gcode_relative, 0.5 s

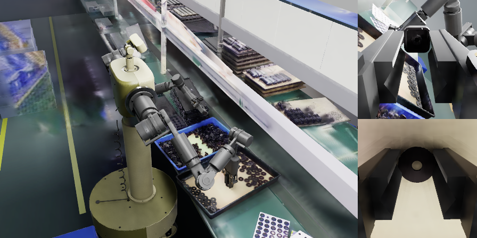R 368 -477 14, 3 1 -100, 10 -99 -1, 24. L 392 -94 228, 0 -100 0, -71 0 71, 18. Camera -334 -1516 1267, 31 77 -56, 93 -37 0

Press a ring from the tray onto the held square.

T1 G91 G1 X-3.1 Y48.2 Z42.5 A0.2 B0.4 C0.8 S17.8
T2 G91 G1 X0.0 Y0.0 Z0.0 A0.0 B0.0 C0.0 S10.9
